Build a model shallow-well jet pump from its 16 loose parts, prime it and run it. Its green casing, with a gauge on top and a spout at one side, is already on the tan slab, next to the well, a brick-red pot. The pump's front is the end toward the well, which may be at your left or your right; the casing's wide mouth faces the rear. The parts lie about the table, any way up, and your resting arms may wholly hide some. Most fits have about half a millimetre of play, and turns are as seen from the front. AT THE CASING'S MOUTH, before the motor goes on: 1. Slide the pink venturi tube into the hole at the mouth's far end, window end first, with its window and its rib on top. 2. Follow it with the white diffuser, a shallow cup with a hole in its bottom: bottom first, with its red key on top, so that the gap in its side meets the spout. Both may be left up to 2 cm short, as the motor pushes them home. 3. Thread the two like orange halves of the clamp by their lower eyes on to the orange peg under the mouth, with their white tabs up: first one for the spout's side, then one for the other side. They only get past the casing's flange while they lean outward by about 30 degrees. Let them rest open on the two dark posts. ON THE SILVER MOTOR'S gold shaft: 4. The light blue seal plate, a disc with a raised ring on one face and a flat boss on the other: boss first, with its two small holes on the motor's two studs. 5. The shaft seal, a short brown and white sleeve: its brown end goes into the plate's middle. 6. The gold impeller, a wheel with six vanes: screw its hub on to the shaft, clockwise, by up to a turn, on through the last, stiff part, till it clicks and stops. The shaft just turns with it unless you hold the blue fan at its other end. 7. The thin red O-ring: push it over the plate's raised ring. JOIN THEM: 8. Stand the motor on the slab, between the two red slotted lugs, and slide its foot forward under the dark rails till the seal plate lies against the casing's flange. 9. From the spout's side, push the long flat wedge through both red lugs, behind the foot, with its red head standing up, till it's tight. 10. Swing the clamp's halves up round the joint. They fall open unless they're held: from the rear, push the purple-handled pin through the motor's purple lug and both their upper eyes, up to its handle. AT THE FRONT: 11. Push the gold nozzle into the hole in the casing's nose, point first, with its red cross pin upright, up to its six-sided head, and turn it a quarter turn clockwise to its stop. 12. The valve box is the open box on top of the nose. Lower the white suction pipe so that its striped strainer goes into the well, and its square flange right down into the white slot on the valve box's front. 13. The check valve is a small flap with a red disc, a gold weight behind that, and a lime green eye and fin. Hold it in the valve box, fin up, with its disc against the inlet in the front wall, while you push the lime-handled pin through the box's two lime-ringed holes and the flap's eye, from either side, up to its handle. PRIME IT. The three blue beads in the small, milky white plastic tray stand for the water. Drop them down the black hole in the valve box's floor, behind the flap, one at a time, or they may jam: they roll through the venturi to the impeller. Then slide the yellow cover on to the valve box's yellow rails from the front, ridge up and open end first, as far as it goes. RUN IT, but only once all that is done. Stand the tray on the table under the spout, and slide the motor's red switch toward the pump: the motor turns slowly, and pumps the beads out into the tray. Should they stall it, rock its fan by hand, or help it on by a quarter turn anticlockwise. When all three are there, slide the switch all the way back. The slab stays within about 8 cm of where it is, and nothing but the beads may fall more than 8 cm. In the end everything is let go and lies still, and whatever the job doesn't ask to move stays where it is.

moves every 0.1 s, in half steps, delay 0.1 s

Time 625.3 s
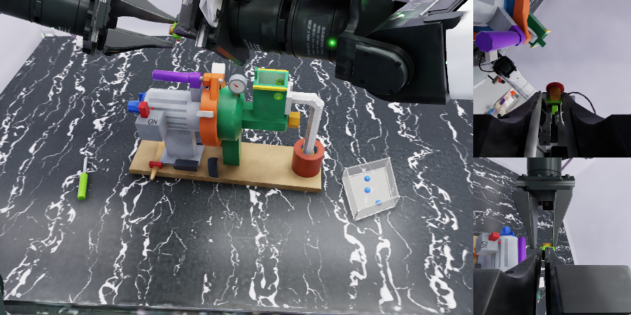C548 R481550348410510542524430568006 L479558356589544514523432569026

R498502494496496502495
R496502494 L482492499
R496502494 L466480497498498500500
R498502494 L452468496
L446454496
L449450490
L453454484
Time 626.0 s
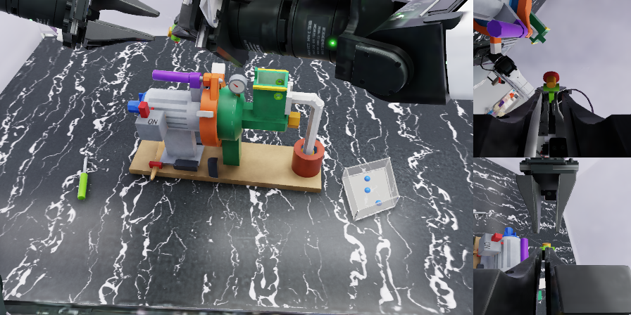C548 R481550348409510541524432569006 L472554356587546517523432570026

L467468485496504496500
L481480488496504494500
L494494494494504494500
L498496498494504494500
L498496502496502494500
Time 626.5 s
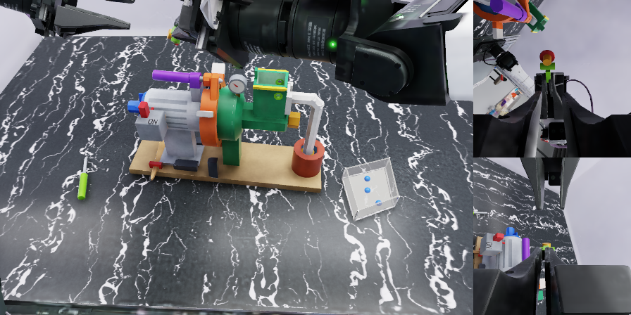C548 R481550348409510541523432569006 L468551354587546516524432569026

L498496504496502494500
L497496508498500494500
L497498508
L499500508
L500500506
